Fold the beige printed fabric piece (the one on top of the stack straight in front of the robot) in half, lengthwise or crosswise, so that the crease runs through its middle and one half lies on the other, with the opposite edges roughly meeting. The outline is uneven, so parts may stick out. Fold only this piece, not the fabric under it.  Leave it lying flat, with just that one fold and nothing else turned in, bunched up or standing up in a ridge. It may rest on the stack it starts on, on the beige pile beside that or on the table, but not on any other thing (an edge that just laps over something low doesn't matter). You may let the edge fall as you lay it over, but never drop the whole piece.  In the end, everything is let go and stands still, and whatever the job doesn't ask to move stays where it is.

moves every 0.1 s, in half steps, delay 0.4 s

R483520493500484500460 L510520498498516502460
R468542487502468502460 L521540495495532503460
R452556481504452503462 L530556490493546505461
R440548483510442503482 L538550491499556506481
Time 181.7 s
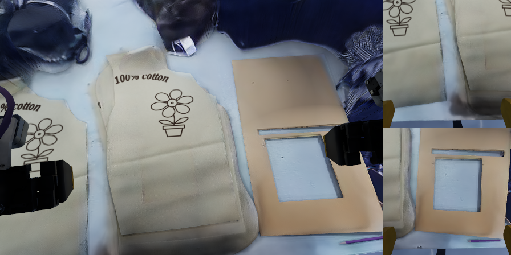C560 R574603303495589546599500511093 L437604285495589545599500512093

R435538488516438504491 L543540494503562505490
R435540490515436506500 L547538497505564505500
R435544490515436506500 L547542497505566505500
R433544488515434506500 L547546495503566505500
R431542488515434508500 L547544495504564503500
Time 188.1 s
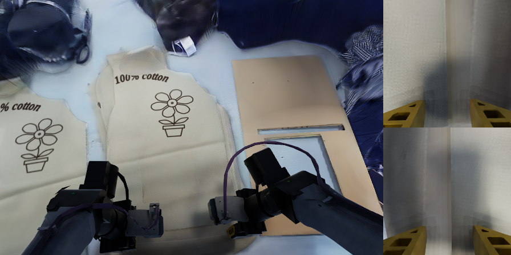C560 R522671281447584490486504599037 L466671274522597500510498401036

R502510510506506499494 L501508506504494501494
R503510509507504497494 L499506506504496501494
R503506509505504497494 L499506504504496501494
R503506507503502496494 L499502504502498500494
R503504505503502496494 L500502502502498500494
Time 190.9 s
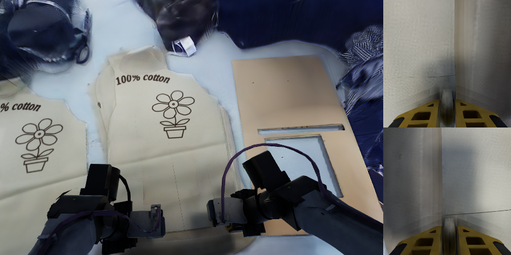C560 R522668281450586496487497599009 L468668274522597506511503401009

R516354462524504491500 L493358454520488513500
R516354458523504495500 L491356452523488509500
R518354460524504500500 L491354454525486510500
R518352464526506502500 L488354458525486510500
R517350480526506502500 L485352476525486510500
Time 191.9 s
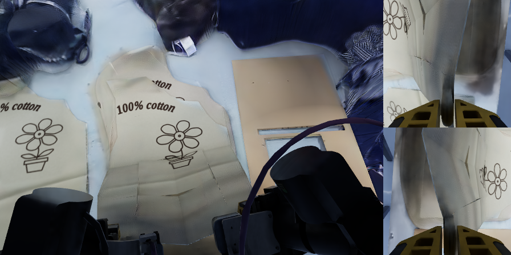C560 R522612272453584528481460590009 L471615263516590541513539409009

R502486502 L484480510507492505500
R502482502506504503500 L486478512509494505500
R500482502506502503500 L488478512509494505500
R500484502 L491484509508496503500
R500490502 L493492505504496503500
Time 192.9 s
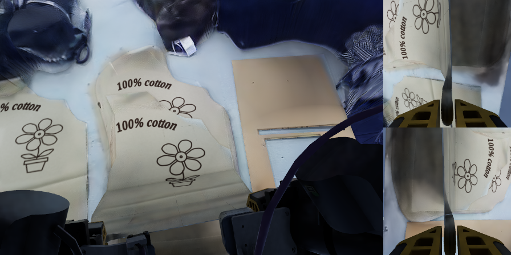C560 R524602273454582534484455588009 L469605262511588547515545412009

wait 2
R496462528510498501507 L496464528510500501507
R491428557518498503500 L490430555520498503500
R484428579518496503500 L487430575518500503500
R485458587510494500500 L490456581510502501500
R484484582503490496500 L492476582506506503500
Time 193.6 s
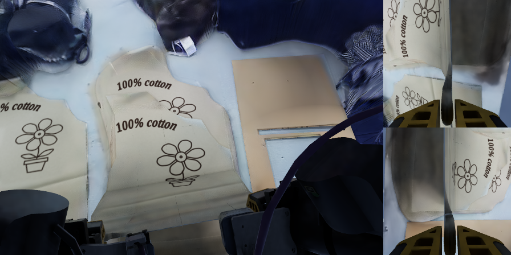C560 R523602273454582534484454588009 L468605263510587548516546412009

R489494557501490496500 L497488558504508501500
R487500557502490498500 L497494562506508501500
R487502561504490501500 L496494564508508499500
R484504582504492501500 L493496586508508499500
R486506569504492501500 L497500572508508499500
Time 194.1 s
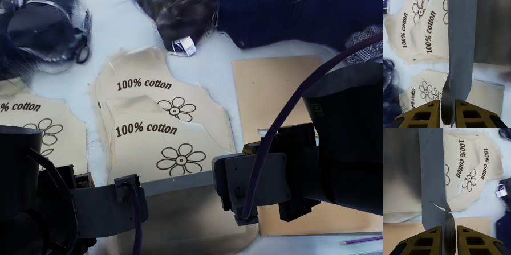C560 R520590289453578542487447584009 L465595278506584554519552417009

R485506575506492503500 L495502574508508499500
R484504580510492503500 L495500576512508500500
R481504598511494506500 L492500594512508500500
R484508579510494503500 L497502574510508500500
R484512579510494503500 L497506576512508500500
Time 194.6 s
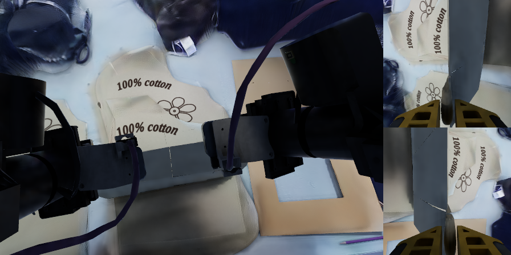C560 R518591300454579540484448584009 L463596290506584554519552417009

R484512582512494504500 L496508578512508500500
R481516600511494506500 L492512594514508500500
R484516580509494505500 L496510578512508500500
R484522580509494505500 L496516578512508498500
R486522583511494506500 L496514578514508498500
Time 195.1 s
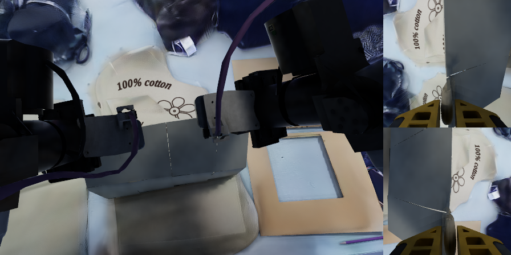C560 R516594312453578542483446582009 L460598302505583555519553418009

R483528599513494506500 L494524594514508498500
R486526581509494505500 L499520577512508498500
R486532581511492506500 L499524577514508498500
R486530583513492506500 L499524577516508498500
R484538593515492506500 L495536590516508498500
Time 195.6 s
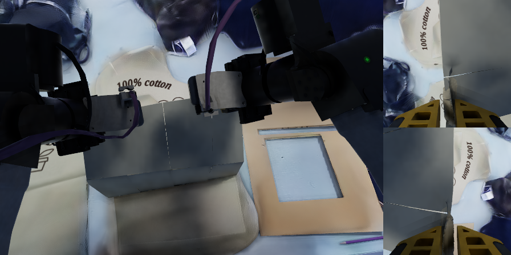C560 R513598325453577544484444581009 L458603315504582557519556419009

R486538577512492504500 L497538574512508498500
R487546575509492505500 L497548574510506498500
R487550575509490505500 L497550572512506498500
R485560587509490505500 L496560582512506498500
R487556571507490505500 L498554568510506500500
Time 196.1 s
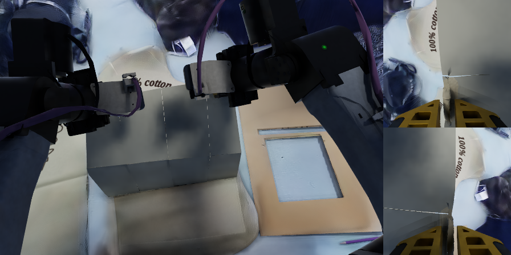C560 R511605338453575547484441579009 L456609327503579561519559422009

R488558569509490505500 L498558568510506500500
R486558569511490506500 L496558568512506500500
R484576579509488505500 L495570574512506500500
R486580565504490503500 L497570558506506499500
R489592563502488502500 L498578554504506499500
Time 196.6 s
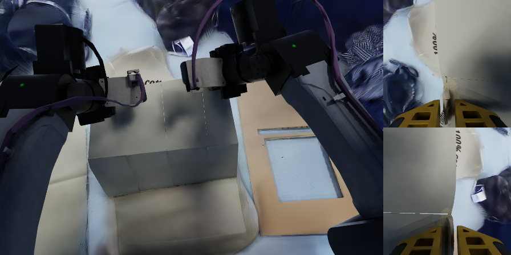C560 R509613349453574549484439577009 L455617337503578563519561423009

R487596561500488502500 L498588552502504500500
R486608565500488502500 L497604558
R491602549494488501500 L499598544
R491608545492486501500 L500602540494504499500
R488596551497486504500 L499590546500504500500
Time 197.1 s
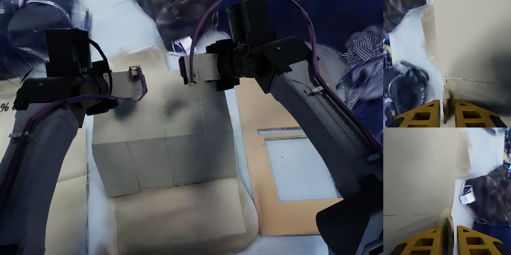C560 R507617360451568555485431571009 L453622349502572570518568429009

R486578565505486507500 L497578562510504501500
R485550556509486509500 L497554558512504502500
R485550560513486510500 L497550562514504502500
R486552567514488512500 L496546566516502502500
R484562577516488513500 L495552576518502503500
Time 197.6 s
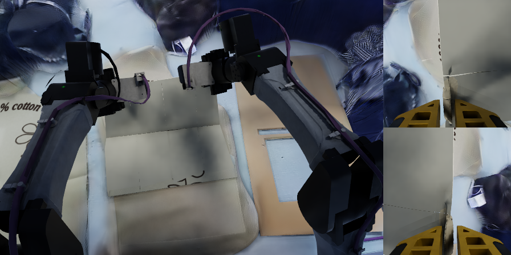C560 R506635370451569553483433572009 L451638357500573568519567428009

R488552565512488512500 L497540562516504502500
R489550559514488512500 L497538558518504503500
R489546557518488513500 L498536556519504505500
R491532547519488511528 L499524550518504503527
R495522536515488510528 L500514538516506502527
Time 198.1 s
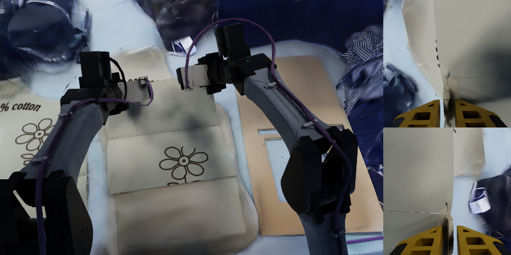C560 R504646380450567554483431570009 L450650367498572570519569430009

R494510523511488510516 L506500527512506500516
R489500517511488510500 L512488526514508500500
R486502514509488509500 L517490523512508498500
R486512510507488509500 L517492523512510498500
R490492497505488507500 L519474507509508497500
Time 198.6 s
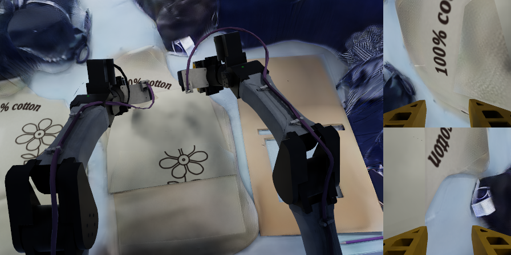C560 R504653386449565556484428568035 L447657372495569572518571432034

R497470481503490507500 L520460489506508499500
R503438452501494504500 L525434457502508498500
R509406425 L528404431503506496500
R512354407507496505500 L531374403503506496500
R504348436515496506500 L528390423505506497500
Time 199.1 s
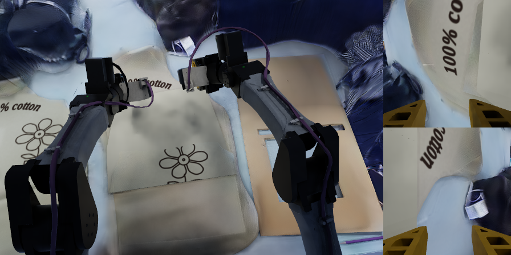C560 R503652388445561557483425565035 L447655374494566575517575436035

R504352432515498506500 L533400416501506496500
R501410452507498505500 L530456434494506497500
R500462458 L529496444486506496500
R494482473 L526510461488504496500
R494488475 L523510467488504496500
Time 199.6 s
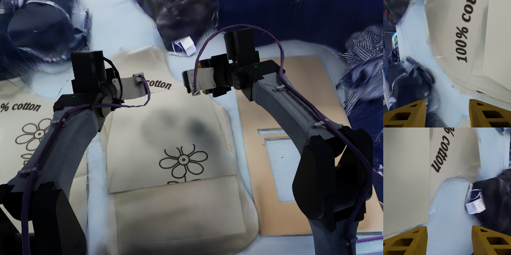C560 R506640377445562556483426565035 L447638365494562578517578440035

R494488475 L523508469490504497500
R493482477 L521506471490504497500
R493476481 L518500474494504497500
R494478487 L513488484
R497492493 L507486493
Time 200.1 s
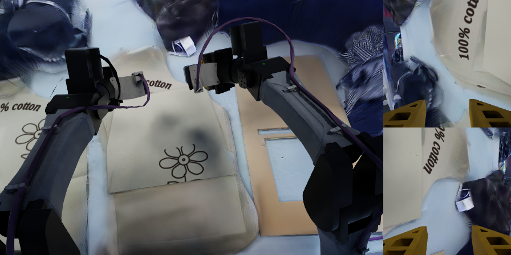C560 R507635374444560557484424563035 L448634361494562578516578439035

R500506498 L504492499
R502512500 L504502501
R502510500 L502506502
R502508502 L502506502
R502508502 L502506502
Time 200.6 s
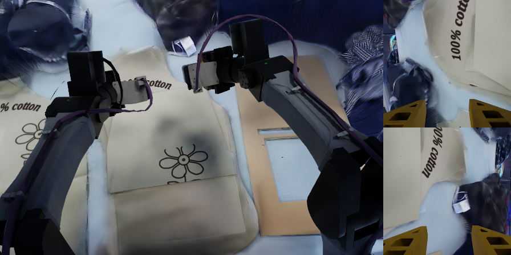C560 R506631371443559557483424562035 L451634357496565576515576436035

R502506502 L500506502
R502506502 L500504502
R502506502 L500504502
R502506502 L500504502
R502506502 L500504502
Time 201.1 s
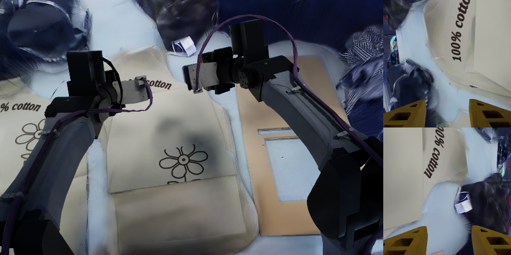C560 R506631371443560557484424563035 L451634357497565576516576436035

R500506502 L498504502
R500506502 L500504502
R502506502 L500504502
R502506502 L500504502
R500506502 L500504502
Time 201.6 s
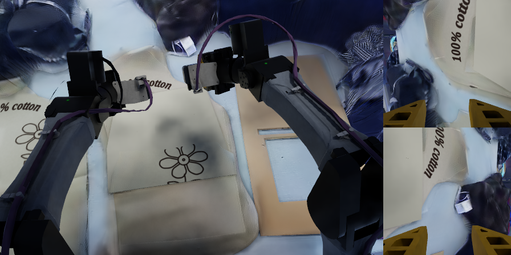C560 R506631371443560556484424563035 L451634357497565576516576436035

R500506502 L500504502
R500506502 L500504502
R500506502 L500504502
R500506502 L500504502
R500506502
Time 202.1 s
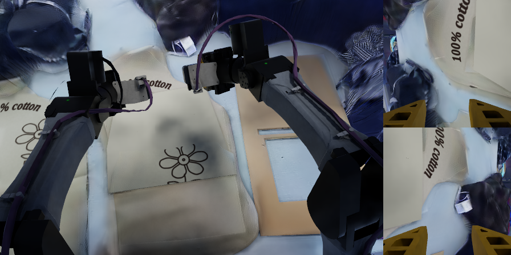C560 R506631371443560556484424563035 L451634357497565576516576436035

R500504502 L500504502
R500504502
R500504502 L498504502
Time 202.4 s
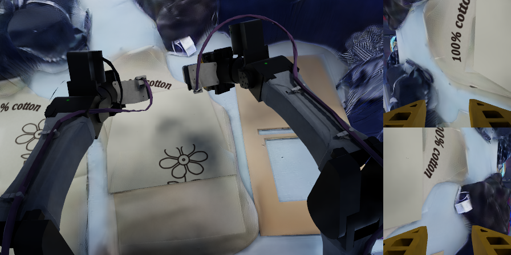C560 R506631371443560556484424563035 L451634357497565576516576436035

done
